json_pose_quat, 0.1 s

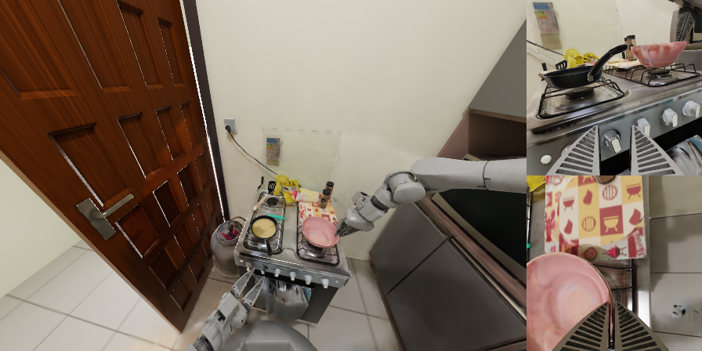R 484 -310 87, 21 24 -95, -20 -94 -28, 4. L 354 46 -5, 81 -56 -19, -58 -80 -12, 39. Base. Camera 51 25 665, 85 -1 -53, 0 -100 0
{"right": {"position": [0.484, -0.310, 0.087], "rotation": [0.134, -0.981, 0.113, -0.089], "gripper": 0.004}, "left": {"position": [0.354, 0.046, -0.005], "rotation": [0.150, 0.721, -0.275, 0.618], "gripper": 0.039}, "base": [0.000, 0.000, 0.000]}

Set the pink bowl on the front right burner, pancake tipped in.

{"right": {"position": [0.484, -0.309, 0.087], "rotation": [0.133, -0.981, 0.113, -0.089], "gripper": 0.000}, "left": {"position": [0.368, 0.052, 0.014], "rotation": [0.171, 0.734, -0.207, 0.624], "gripper": 0.040}, "base": [0.000, 0.000, 0.001]}
